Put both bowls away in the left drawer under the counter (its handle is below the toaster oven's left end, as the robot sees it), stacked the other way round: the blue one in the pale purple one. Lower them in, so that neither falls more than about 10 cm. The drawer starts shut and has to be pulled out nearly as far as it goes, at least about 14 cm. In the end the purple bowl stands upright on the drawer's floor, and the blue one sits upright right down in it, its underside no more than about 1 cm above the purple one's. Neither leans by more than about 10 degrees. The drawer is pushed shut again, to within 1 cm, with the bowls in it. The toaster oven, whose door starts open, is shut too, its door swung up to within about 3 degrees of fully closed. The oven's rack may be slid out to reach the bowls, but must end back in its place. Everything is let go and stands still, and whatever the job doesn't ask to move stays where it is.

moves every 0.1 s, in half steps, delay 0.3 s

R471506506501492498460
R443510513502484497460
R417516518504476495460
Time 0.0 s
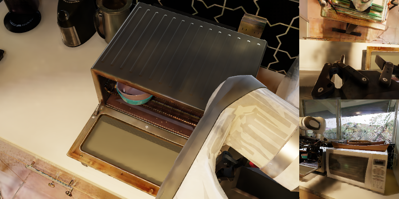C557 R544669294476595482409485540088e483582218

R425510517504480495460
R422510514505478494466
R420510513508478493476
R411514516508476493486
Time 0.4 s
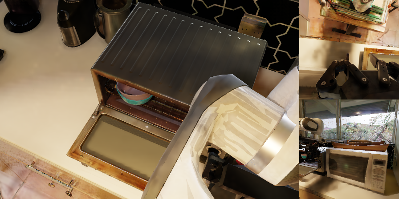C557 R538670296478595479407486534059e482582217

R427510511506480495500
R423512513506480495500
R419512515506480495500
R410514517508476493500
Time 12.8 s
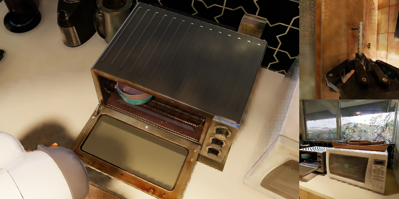C557 R412761335550580533464553423013e450618280

R441496369
R447496378
R451496391
R459496404
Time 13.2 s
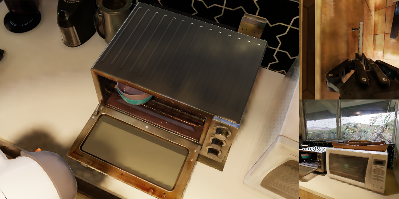C557 R406761321551579534465555424013e446617277

R469496427
R473496435
R476496442
R477496443
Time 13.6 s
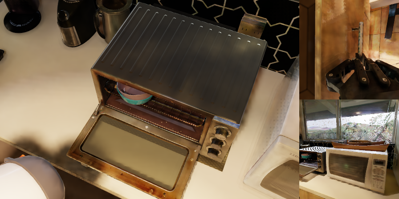C557 R401761310550579534466555424013e442616274

R476496442
R475496439
R474496438
R473496435
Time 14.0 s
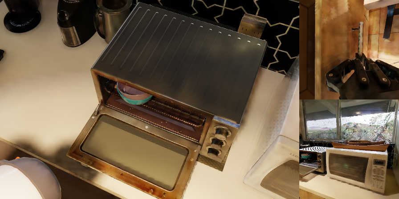C557 R399761307550579534466555424013e441616273

R473496435
R476496442
R479496447
R482496454
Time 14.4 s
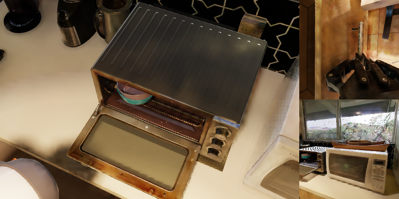C557 R398761305550579534466555424013e440616273

R484496458
R486496459
R486496459
R484496461
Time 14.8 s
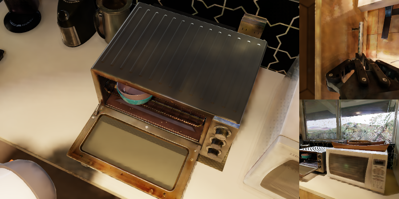C557 R397761303550579534466555424013e440616272

R486496465
R488496469
R492496477
R496496485
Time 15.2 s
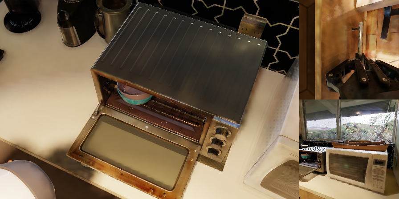C557 R396761301550580534465554423013e439616272

R500496493
R500496493499500502514
R500496493499500502506
R500496493499500502506
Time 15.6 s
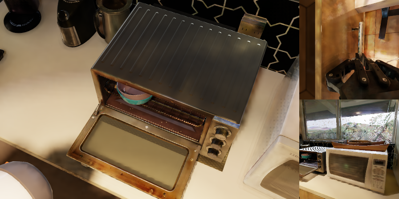C557 R395761299550580533465553423013e439616271

R507498500
R512506504
R512512507
R508512509
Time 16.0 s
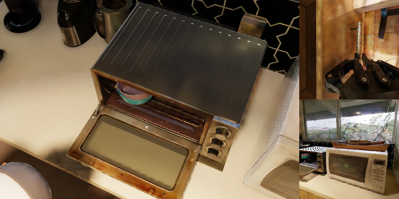C557 R394759297549581533465553423019e439615270

R504510511
R503510510
R500508507
R498508503
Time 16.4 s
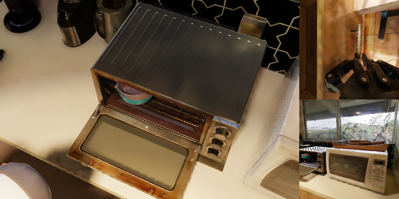C557 R395759297550580533465553423019e439614270

R480474490
R462440477
R462396477496508509500
R472356484492518517500
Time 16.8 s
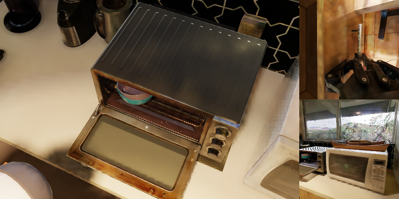C557 R396760298549581532464553423019e440614270

R494328501490524523500
R520316513488528529500
R532364511492518521500
R553376509494520521500
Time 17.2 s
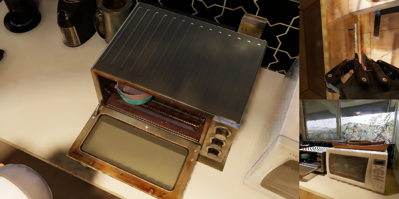C557 R389749295546585527455548424019e443608266

R565384503495522524500
R591386505502526521500
R616380519511528516500
R626398519516526509500
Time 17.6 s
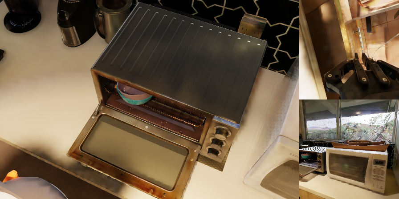C557 R391729298537592516439537430019e456594254

R620418513516522505500
R613436509515518504500
R586458505512512501500
R582462507510512503500
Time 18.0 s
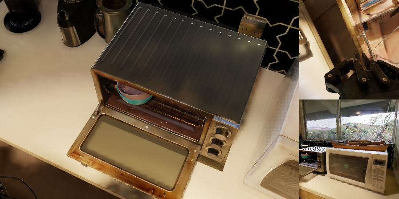C557 R404714302530595513425532442019e465585236

R584462508509514504500
R592458511509516504500
R576464509508512503500
R577462507508512503500
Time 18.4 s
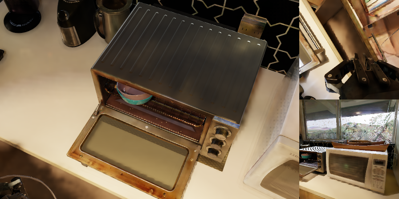C557 R416707305529594516419534452019e469583221

R578462509508512503500
R587460510509514504500
R574468508508512503500
R575466506508512503500
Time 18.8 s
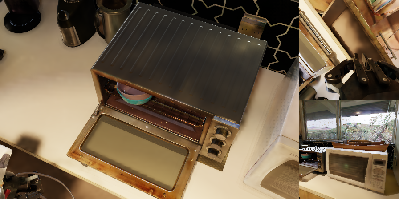C557 R427702308528594518414533461019e472583211

R577464507506512505500
R586462512506514505500
R571468508505512504500
R574468508505512504500
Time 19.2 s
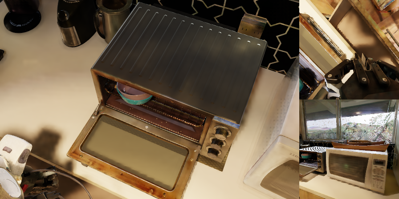C557 R438696310528594520410533470019e474584203

R574468508506514505500
R584464511508516503500
R570470507506512502500
R571468508506512502500
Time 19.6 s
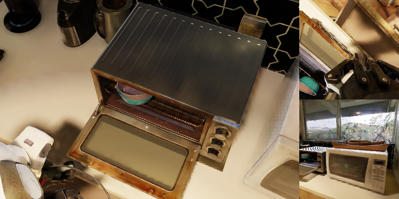C557 R449691313527594522407531480019e476586196

R574468511505512504500
R585464513506514505500
R570472510505510504500
R573470509506512502500
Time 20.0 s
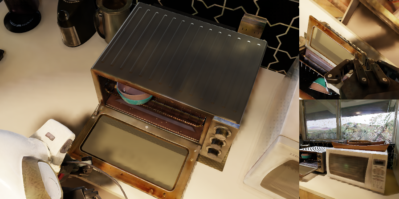C557 R459686316526593524405529490019e476587191

R574470511506512502500
R584464515506516502500
R572472511504512501500
R574474518506512499500
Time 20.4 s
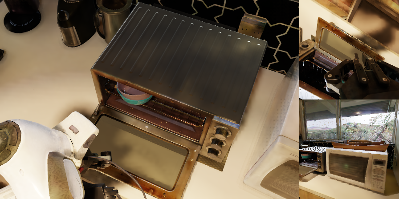C557 R470681319525593526404526499019e476589188

R576474525507512500500
R588472533507516500500
R574476528504512498500
R575482536504510501500
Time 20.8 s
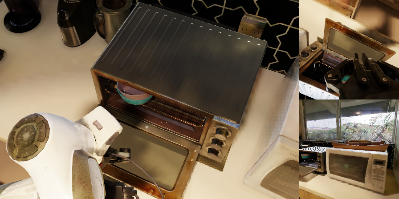C557 R480677321524593528403523509019e475590186

R575488546508510503500
R584494558511510506500
R572500551506508505500
R571508555506506505500
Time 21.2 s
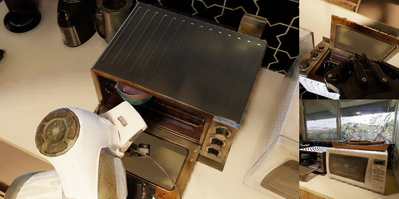C557 R491674325524592531404519519019e473589187

R568514563506508505500
R570518570508508506500
R562518561505506504500
R554520558504504505500
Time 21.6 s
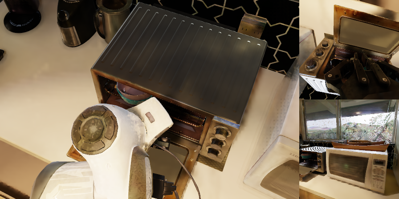C557 R501673331521590537404512527019e474587192

R547518555502504504500
R540516550502502504500
R537514545502502504500
R530512540
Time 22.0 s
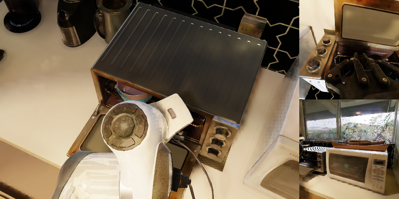C557 R509675338520589542406506533019e476585200

R525510534500500503500
R520510530
R518510529499498502500
R518510526499498502500
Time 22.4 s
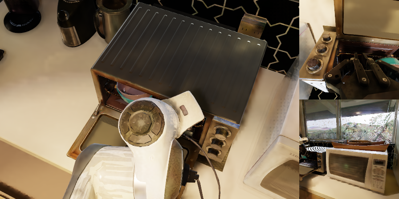C557 R514676343519588544407503536019e478584205

R518510526
R515510524499498502500
R510508520
R507508518
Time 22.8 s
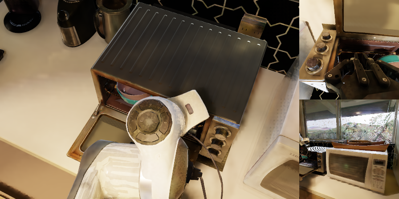C557 R516677345519587546407500537019e479583208

R505506514496496499500
R505506514496496499500
R505504514496494499500
R504506511496496499500
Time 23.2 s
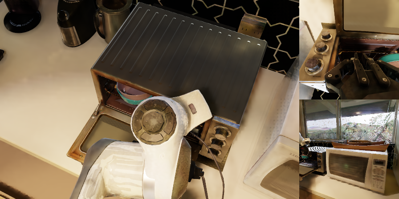C557 R518677346518587546408499538019e480583210

R502504507
R500504503
hold
R498500496
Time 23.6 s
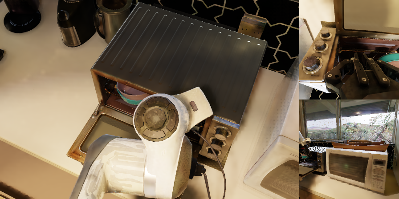C557 R518677347518587546407500537019e480583211

R498498493
R498498493
R496498495
R496498495
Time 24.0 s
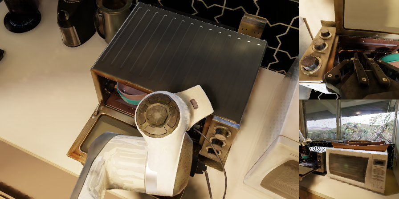C557 R518678348518587546407500536019e480582213

R498496496
R498496496
R500496497
R500498497
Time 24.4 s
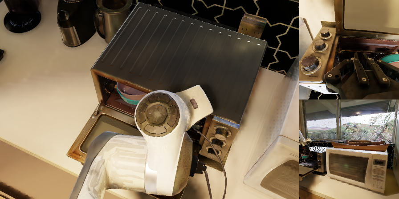C557 R518678348518588545407500536019e480582213

hold
hold
hold
hold
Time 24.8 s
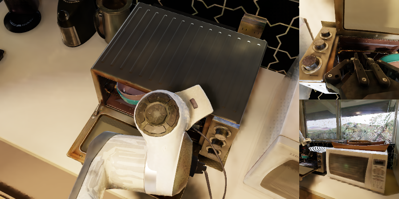C557 R518678348518588545407500536019e480583212

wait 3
R504516518508500496500
R509526534515500494500
R511528538516500492500
R514536545516500492500
R514538545516500492500
R512534544516500492500
